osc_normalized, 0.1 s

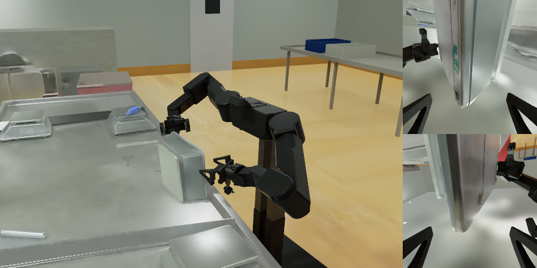R 354 -307 232, 39 92 -5, -91 39 11, 100. L 362 25 185, 42 -91 0, 90 42 -13, 99. Base. Camera 1083 1244 843, -46 -82 -34, -87 49 0

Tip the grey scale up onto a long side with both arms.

[-0.006, -0.049, 0.043, -0.002, -0.008, -0.011, -1.00, -0.009, 0.049, 0.050, 0.001, -0.013, 0.007, -0.99, 0.000, 0.000, 0.000]
